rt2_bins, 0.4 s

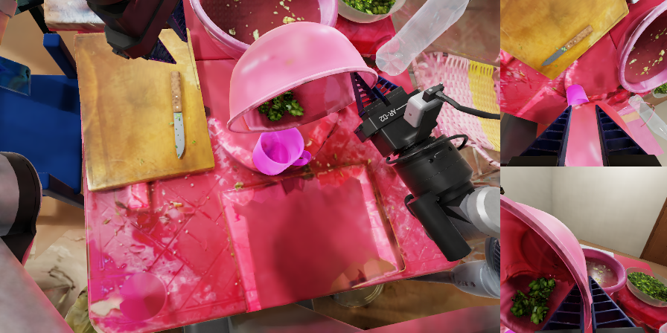R 425 -118 267, 92 38 -2, 38 -90 19, 10. L 470 172 274, 7 -34 -94, 81 -53 25, 36. Camera 166 188 705, 24 -22 -95, -15 -97 18

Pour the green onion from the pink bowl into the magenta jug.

0 124 128 127 123 120 128 255 128 128 128 128 128 128 167
